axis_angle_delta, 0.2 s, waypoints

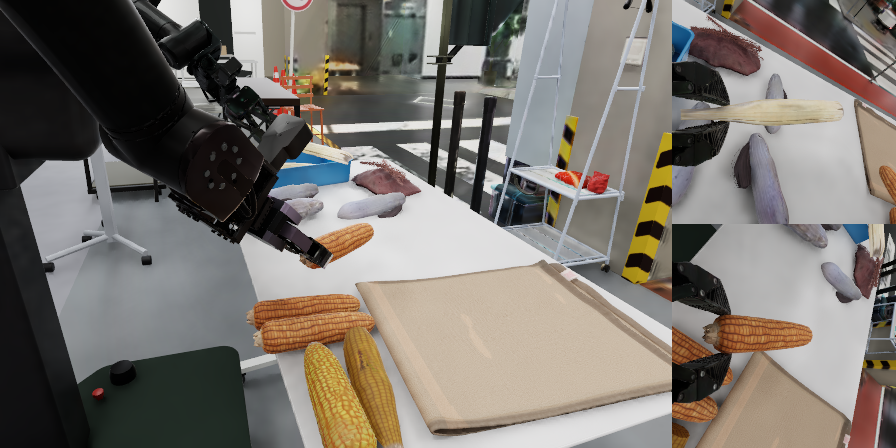R 334 -256 96, 56 45 -70, 55 -83 -9, 43. L 380 237 162, 65 -39 -65, -76 -40 -52, 18. Camera 189 -874 426, 26 88 -40, 96 -28 0

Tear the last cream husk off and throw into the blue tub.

right position: -3.8 -2.0 -0.5; rotation: -0.11 -0.04 -0.99 12.5; gripper: 3.3
left position: -0.3 6.3 -1.4; rotation: -0.47 0.33 0.82 13.4; gripper: 1.5
